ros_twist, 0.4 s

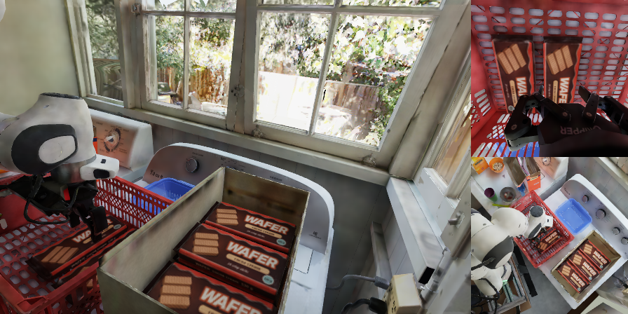R 353 172 38, 0 1 -100, -25 97 1, 88. Camera 240 -392 482, 70 60 -38, 68 -73 11

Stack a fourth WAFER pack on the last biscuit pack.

twist: {linear: {x: 0.000, y: 0.000, z: 0.000}, angular: {x: 0.00, y: 0.00, z: 0.00}}
gripper: {position: 0.088}
